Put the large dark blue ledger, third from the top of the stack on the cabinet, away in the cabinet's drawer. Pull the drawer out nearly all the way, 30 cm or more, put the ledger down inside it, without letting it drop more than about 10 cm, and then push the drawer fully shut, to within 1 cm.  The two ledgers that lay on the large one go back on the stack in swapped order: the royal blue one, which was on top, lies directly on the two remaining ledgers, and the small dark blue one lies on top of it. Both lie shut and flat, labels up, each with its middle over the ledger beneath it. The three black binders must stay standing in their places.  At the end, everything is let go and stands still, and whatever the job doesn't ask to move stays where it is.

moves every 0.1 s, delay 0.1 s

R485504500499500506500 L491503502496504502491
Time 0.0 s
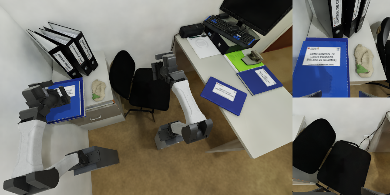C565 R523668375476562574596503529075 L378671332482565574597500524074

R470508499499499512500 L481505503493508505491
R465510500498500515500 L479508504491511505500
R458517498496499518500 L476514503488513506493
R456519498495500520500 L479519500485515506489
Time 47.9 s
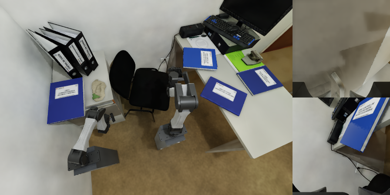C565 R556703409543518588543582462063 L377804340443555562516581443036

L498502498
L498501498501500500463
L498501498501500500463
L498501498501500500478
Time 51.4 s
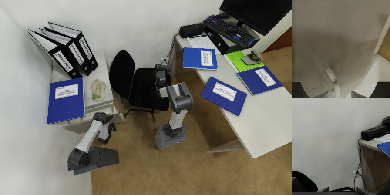C565 R525696411508505600599514492053 L385805317443555561514580442041

R479494496497490476500 L547488510503500497500
R482496495497491479500 L541490507502497497500
R489498496497494485500 L537487503499498494500
R496498496498496490500 L535484500496500492500
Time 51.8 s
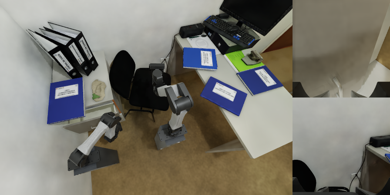C565 R519694411499507600600496501053 L401801320446555564514581443041

R500498497498498494500 L523487498496500493500
R500497497499499496500 L522485499494504488500
R500497497499499497500 L524485499492507483500
R500496497 L527477500489510480500
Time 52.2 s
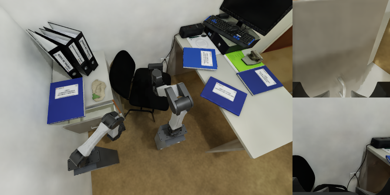C565 R519695411499508600600492502053 L406794318451561562517577438041

R500496498 L535474507490511477500
R499498499 L539471514489512476500
L538469515487513477500
R499502499 L530467512483514481507
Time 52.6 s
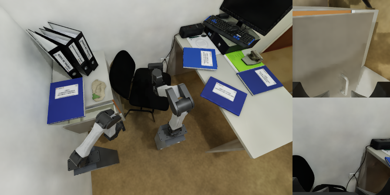C565 R519694410498508600600491503053 L414783319468574559525567430041

L524466509481514484507
L517476503483512489505
L515476501481513491500
L512474498479513492500
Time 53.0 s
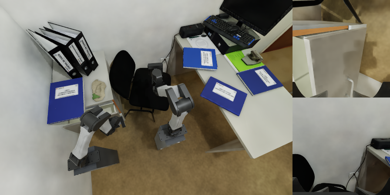C565 R519694410498509600599490503053 L419771323482584551526554420049

L509475498480512494500
L508474512480511492507
L506480518480510492507
L503486515482509493500
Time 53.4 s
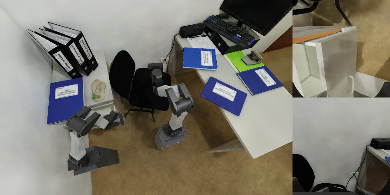C565 R519694410498509600599490503053 L419762327489592537522539411056

L501491512484507494500
L501497508485507495500
L501499510487506495500
L500501512490505495500
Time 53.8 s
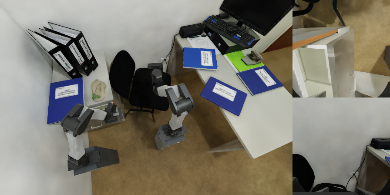C565 R519694410498509600599490503053 L418759333492596527521528406056

L499505507491504496500
L500507503491504496500
L502507503492504496500
L502505506494503496500
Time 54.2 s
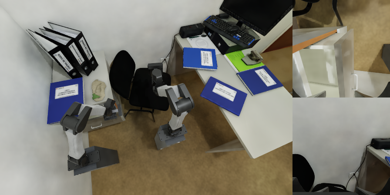C565 R519694410498509600599490503053 L417759335493598520520521404056

L502504509495503495500
L502504508496503495500
L503505506497503496500
L504505503497503496500
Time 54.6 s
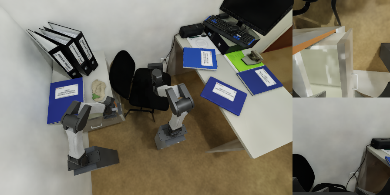C565 R519694410498509600599490503053 L416758338493598518520519404056

L505506502498502496500
L505505502499502496500
L506505504500502496500
L506505504500502496500
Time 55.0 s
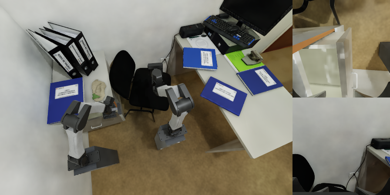C565 R519694410498509600599490503053 L416759337493598516519517403056

L505504504500502497500
L503502505
L502500505
L501499504
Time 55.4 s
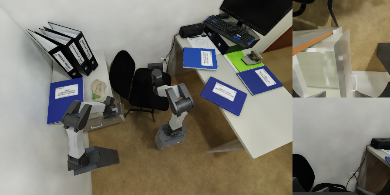C565 R519694410498509600599490503053 L417760337496599515518515403056

L501500503
L500500501
hold
hold
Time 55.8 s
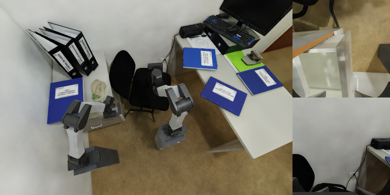C565 R519694410498509600599490503053 L417760338497599516518516403056

hold
R492500496503497493500 L500509499
R484499492506494487500 L500518499
R477500488508491481500 L500526499
R477504486508490478500 L500528499
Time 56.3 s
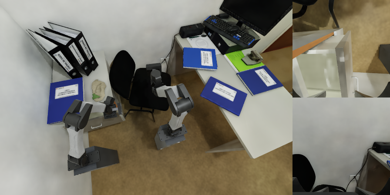C565 R514692408492504600598483508053 L417764337496599515518515403056

R479506487509491476500 L501527502
R480508488509491475500 L502525506
R479510489508491474500 L502516507503500499500
R478510488508490473500 L502507507503500499500
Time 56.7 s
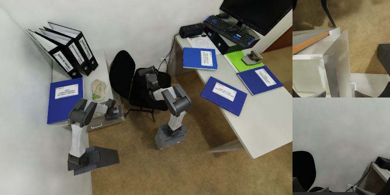C565 R506691404482498598591461516053 L417774336496599513518514403056

R478509488509490473500 L502500506503500499469
R477510488509490473500 L502498505502500499469
R477512488509490473500 L501498503501500500483
R477512487508490473500
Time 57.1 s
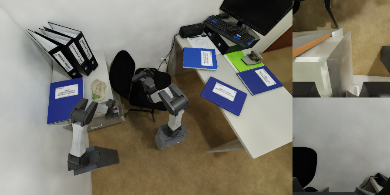C565 R498690400470494595577440520053 L417774338496599516518516403024

R478512488508491475500 L506499485
R480512489507491476500 L512499471
R484513491506493479500 L513499465
R485514491505493480500 L518498454
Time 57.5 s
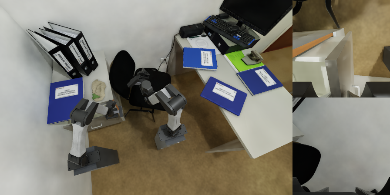C565 R490689397460493591561424521053 L417774337495597522518522404027

R484515491505493479500 L522497444494500498500
R484517491504493481500 L522498444493500497500
R483518491505493480500 L523498442493499497500
R482518491505492479500 L524499442493499497500
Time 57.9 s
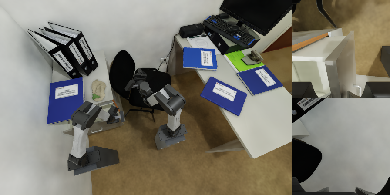C565 R485688394453494588547414519053 L421774324494598521516522404027

R484517491504493480500 L521500448495498497500
R483516491504493480500 L522500449495498496500
R482517491504493479500 L523500449496498495500
R483518492503493480500 L522500455497497495500
